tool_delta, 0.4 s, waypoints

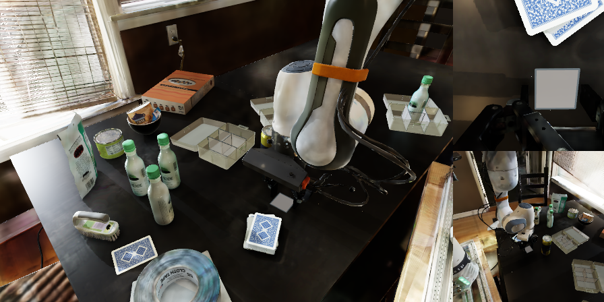R 129 530 497, 1 100 1, -77 0 63, 59. Camera 546, -2 60 80, 100 3 0

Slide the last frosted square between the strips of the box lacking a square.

R500503507500502499501
